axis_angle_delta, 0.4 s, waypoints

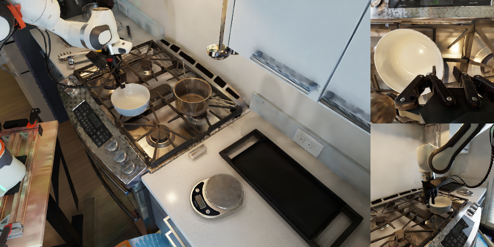R 469 344 122, 4 -13 -99, -43 89 -14, 45. Camera 556 -677 940, 15 65 -74, 98 -21 1

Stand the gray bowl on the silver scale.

position: 0.2 -0.4 -2.6; rotation: 0.77 -0.63 0.03 1.2; gripper: 4.5
